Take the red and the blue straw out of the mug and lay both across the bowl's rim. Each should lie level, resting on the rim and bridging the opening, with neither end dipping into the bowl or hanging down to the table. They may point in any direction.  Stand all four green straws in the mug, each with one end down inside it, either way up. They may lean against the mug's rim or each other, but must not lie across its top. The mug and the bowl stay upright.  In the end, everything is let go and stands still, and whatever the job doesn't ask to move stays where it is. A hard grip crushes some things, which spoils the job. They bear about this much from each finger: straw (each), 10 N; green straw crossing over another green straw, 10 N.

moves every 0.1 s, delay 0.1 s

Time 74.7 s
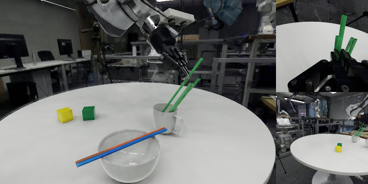C516 R538522366544573449427497432008e434429317

R509522509501500496500
R509519509501500495500
R509517509501500495500
R509516509501500495500
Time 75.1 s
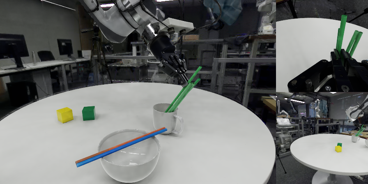C516 R538527367544574449426497432008e436431318

R509515508501500495500
R510514508500499496500
R510514508500499496500
R510512508500499496500
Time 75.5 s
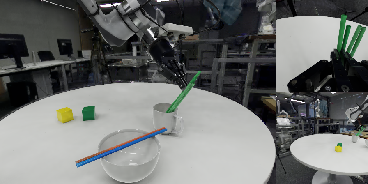C516 R538530368544574449426497432008e437432319

R510510508501500495500
R511507507501500495500
R511505507501500495516
R511504507501500495516
